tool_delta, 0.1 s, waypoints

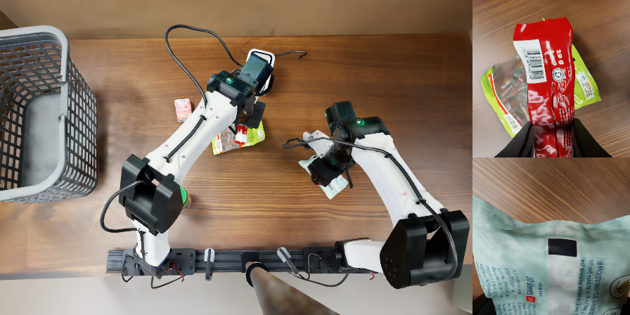R 241 793 206, -4 100 -8, 80 8 59, 67. L 21 735 349, 12 96 26, 94 -2 -35, 26. Camera 893, 0 95 30, 100 0 0

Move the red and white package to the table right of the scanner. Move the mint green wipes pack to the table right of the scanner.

R486521500498502495495 L505523519501499497494
